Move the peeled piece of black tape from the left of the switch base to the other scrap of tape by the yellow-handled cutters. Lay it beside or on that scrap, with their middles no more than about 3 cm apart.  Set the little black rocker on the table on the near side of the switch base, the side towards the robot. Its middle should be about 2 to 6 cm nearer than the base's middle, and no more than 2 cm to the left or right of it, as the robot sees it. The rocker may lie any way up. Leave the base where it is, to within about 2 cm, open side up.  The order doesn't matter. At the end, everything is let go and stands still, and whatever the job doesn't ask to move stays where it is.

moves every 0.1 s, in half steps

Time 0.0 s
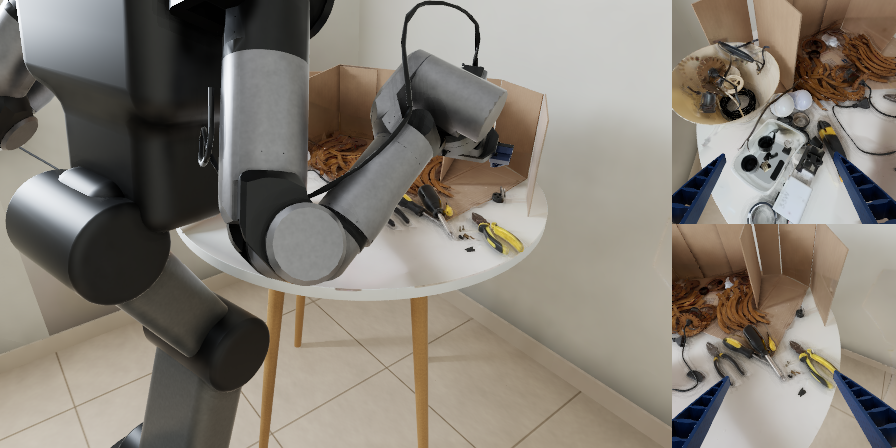C529 R553582454529558576592503462101e487568363 L431583547566559546559497420101e351562465

R491504506498494498500
R480508511495488495500
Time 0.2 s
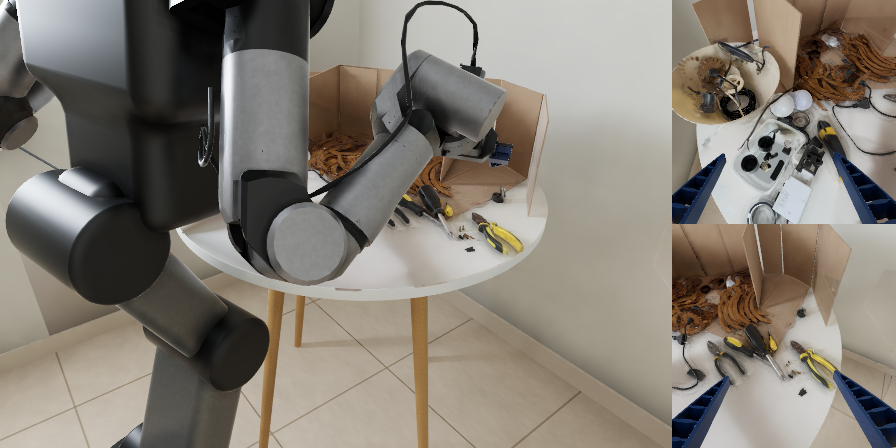C529 R552582455528558576593502464101e488568363 L431583547566559546559497420101e351562465

R474510514495486495500
R474508514495486495500e513484478
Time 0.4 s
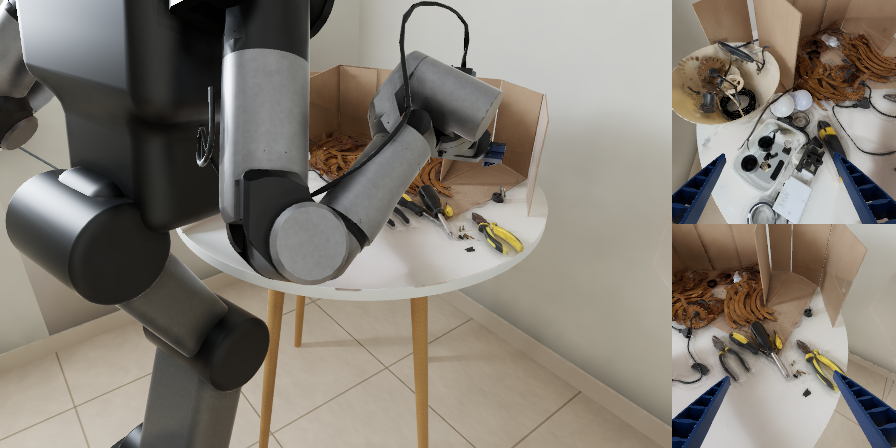C529 R549583456526559577595500469101e488567362 L431583547566559546559497420101e351562465

R474508514495486495500e516482475
R472510513493486495491
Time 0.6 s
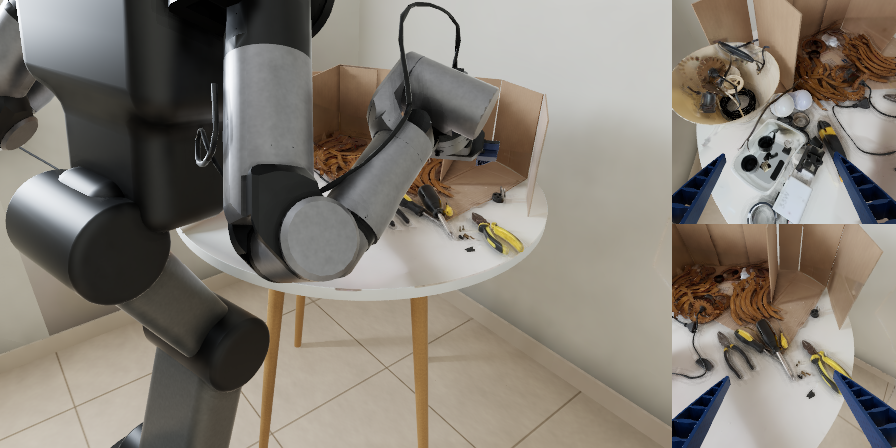C529 R547584458523560577596498473099e490566360 L431583547566559546559497420101e351562465

R474510514495486493491
R474508514495484493495
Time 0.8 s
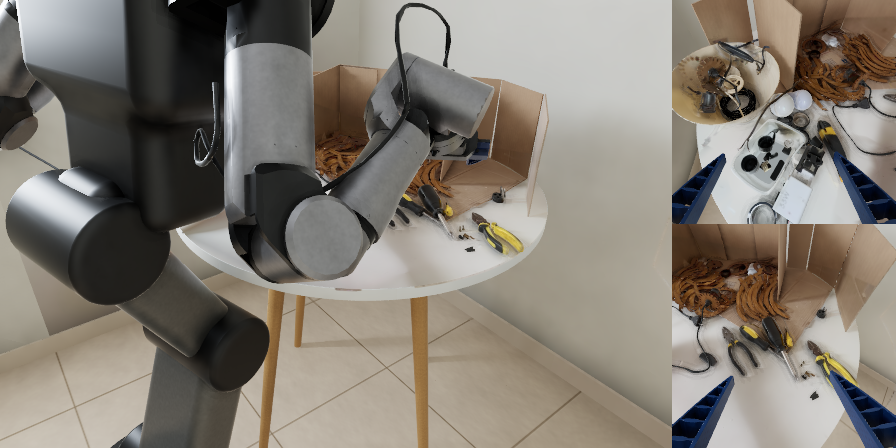C529 R544585459520561577597495478093e490565360 L431583547566559546559497420101e351562465

R474508514495486495500
R476508514495486495500
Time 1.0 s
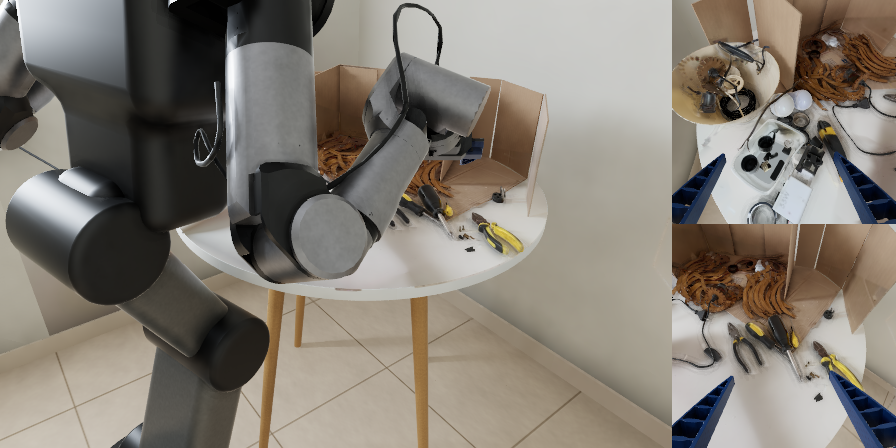C529 R542586460518562577598493483093e491565359 L431583547566559546559497420101e351562465

R476508514495486495495e521490491
R476508514495486493495e523488490
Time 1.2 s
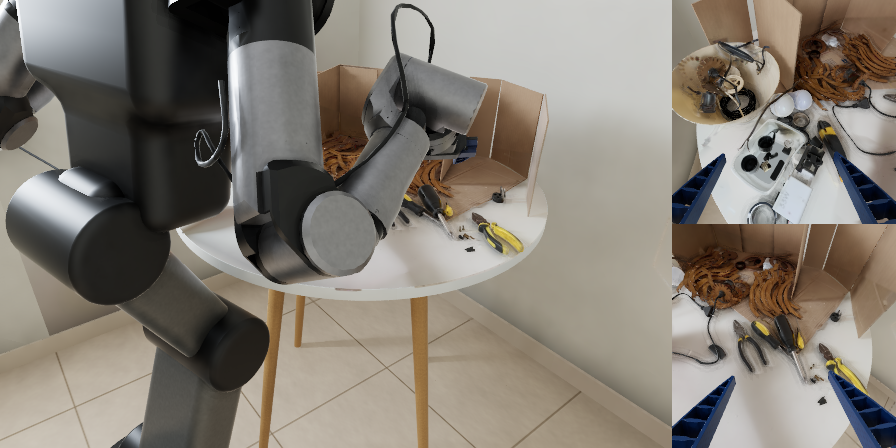C529 R540587462516563576599490488090e493564359 L431583547566559546559497420101e351562465

R474510514495484493500
R474510514495484495500
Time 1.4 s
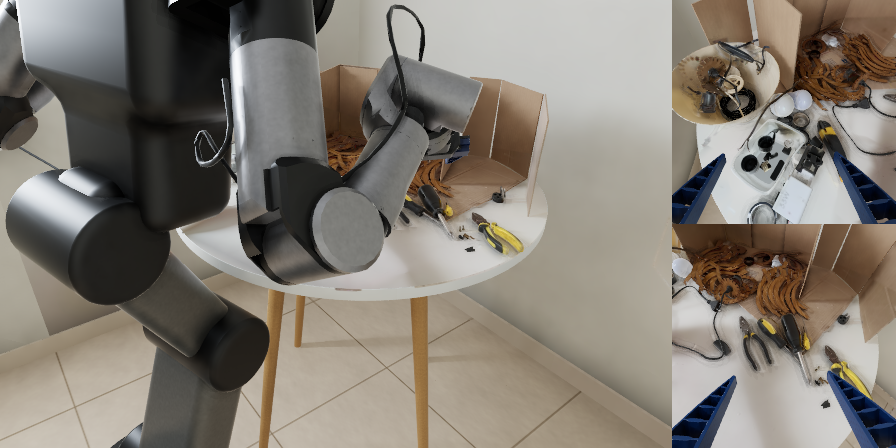C529 R537588463513564576599488494088e494564358 L431583547566559546559497420101e351562465

R478506514495488495500
R480508513495488495500
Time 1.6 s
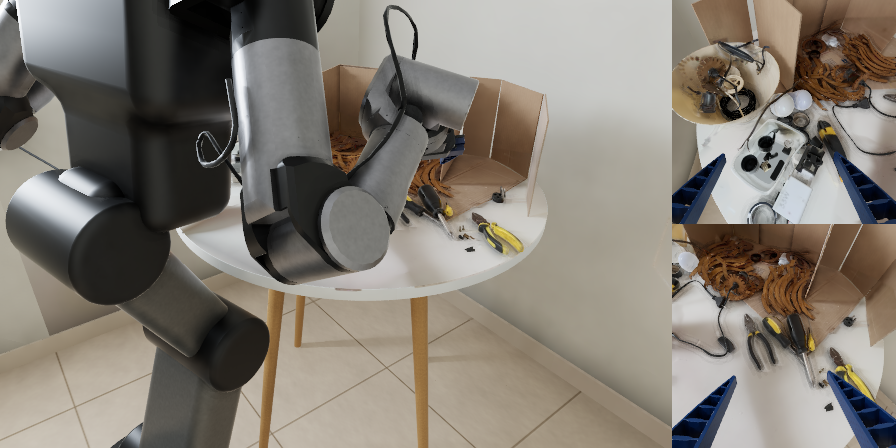C529 R535588464511565575599486498088e496564359 L431583547566559546559497420101e351562465

R474508516495484495500
R476510514493484493500e528490500
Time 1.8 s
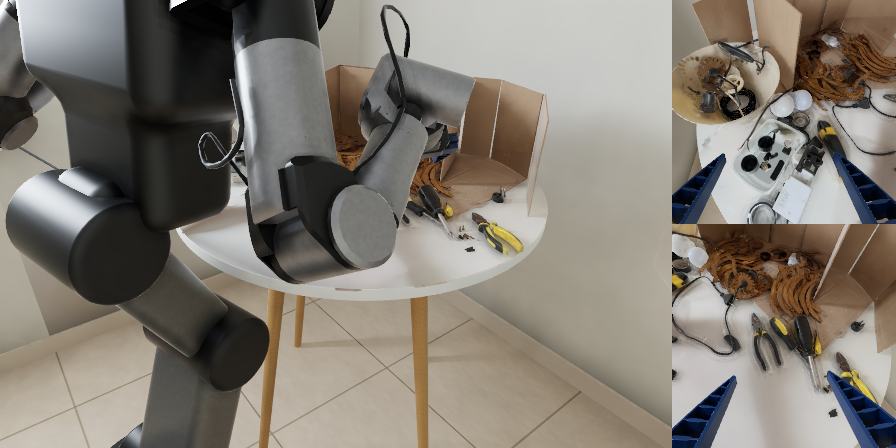C529 R532589466508566575599484504088e498563359 L431583547566559546559497420101e351562465

R476510514493484493500e530490499
R480506511495486495500
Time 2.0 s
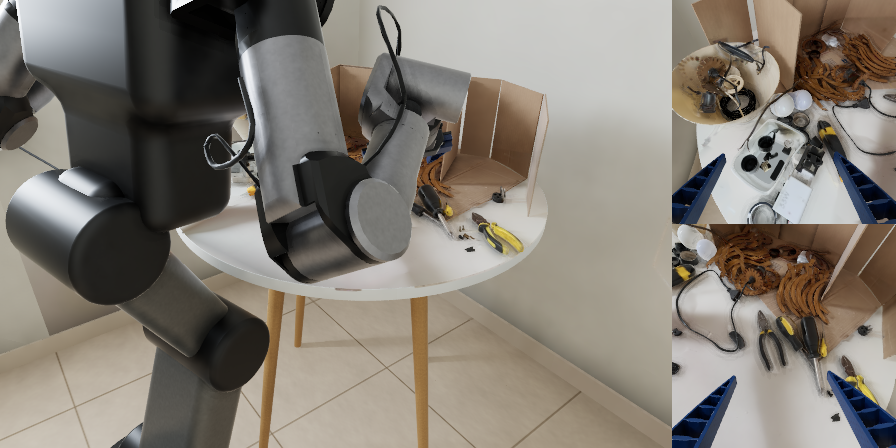C529 R530590467505568573598482509088e501563360 L431583547566559546559497420101e351562465

R480506511497486494491
R478510514495486493491
